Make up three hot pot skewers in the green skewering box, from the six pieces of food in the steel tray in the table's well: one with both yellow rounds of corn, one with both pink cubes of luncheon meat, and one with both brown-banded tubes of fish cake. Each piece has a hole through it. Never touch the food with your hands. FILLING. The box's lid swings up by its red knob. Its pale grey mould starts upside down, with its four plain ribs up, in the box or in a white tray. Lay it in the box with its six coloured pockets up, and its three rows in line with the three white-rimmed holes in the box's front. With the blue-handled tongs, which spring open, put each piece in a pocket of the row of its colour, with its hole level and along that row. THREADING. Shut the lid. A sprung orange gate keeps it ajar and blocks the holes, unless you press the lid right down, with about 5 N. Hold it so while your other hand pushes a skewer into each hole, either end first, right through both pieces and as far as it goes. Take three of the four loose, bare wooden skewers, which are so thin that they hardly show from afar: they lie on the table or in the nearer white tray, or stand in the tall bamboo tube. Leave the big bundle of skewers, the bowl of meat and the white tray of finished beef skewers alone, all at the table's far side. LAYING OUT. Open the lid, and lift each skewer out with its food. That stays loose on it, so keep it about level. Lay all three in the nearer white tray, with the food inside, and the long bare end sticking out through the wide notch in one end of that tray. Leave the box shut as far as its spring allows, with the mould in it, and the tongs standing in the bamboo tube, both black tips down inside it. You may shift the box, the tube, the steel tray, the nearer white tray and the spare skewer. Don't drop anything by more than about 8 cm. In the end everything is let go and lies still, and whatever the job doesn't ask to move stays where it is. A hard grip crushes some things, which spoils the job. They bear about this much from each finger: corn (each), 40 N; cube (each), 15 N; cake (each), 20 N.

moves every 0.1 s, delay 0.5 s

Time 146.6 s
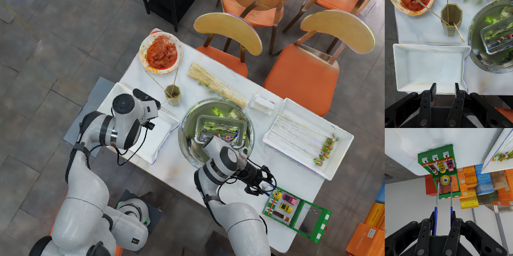C582 R588805223578531445560489579040e549715168 L449801298500600500585500448046e421700186

R507523500497495492500
R505516505500496493500
R504513508501497495500
R503506510502497495500
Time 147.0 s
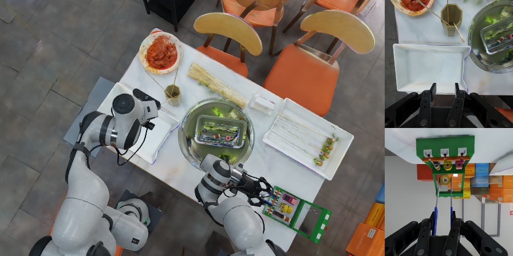C582 R594822211587507451549501587040e549722177 L449801298500600500585500448046e421700186

R503502510502497496500
R504498509502497496500
R504496509502497496500
R504496508502497496500
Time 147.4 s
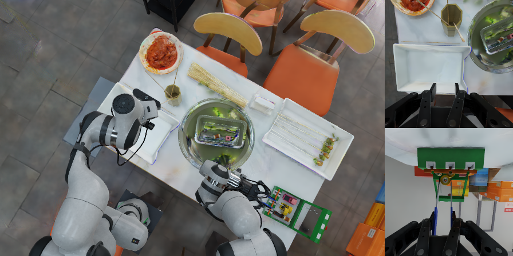C582 R595830208588502453547503588040e549728183 L449801298500600500585500448046e421700186

R504496508502497496500
R503497506502498496500
R502498504501499497500
R501499502
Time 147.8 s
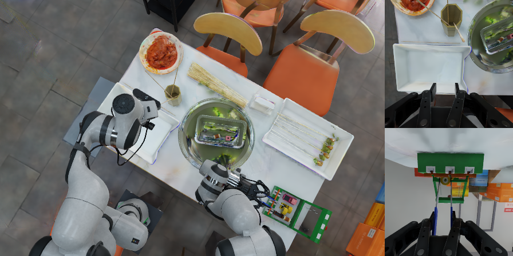C582 R595832209588502453547503588040e548730184 L449801298500600500585500448046e421700186

hold
hold
hold
hold
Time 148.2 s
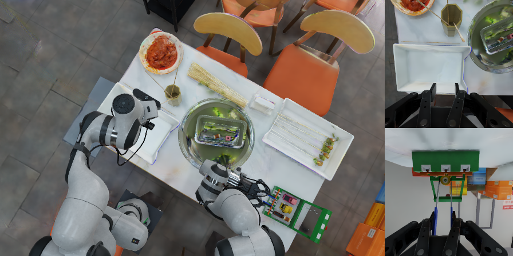C582 R596831211589501454546500589040e548730184 L449801298500600500585500448046e421700186

hold
hold
hold
hold
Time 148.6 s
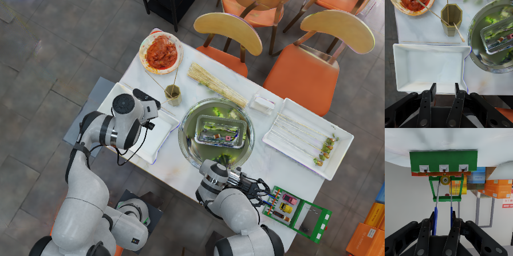C582 R596831211589500455545500589040e547730185 L449801298500600500585500448046e421700186

R497504501499500499500
R495508503498500497500
R495508503
R496511503
R497512503
R498511502
R499507502500500498500
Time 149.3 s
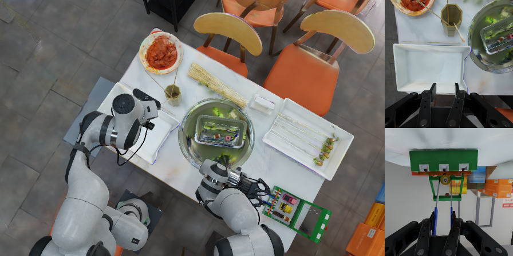C582 R596831211589498454546500589040e547732186 L449801298500600500585500448046e421700186

R499507501
R500507501
R500509501
R500506501
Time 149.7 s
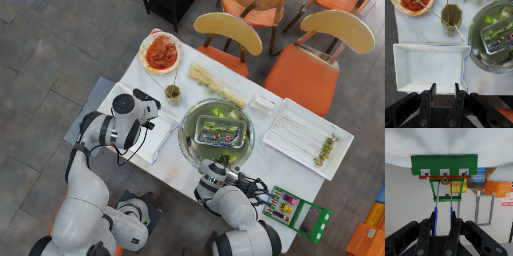C582 R594834212589496455545500589040e547735188 L449801298500600500585500448046e421700186

R500504501
R500502501
hold
hold
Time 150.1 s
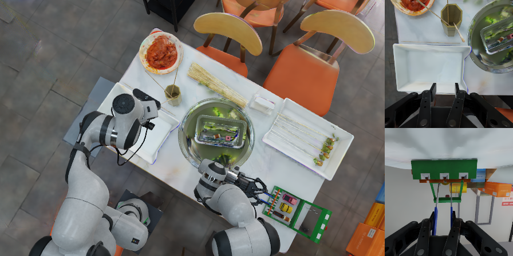C582 R594836212589495455545500589040e546737189 L449801298500600500585500448046e421700186

hold
hold
hold
hold
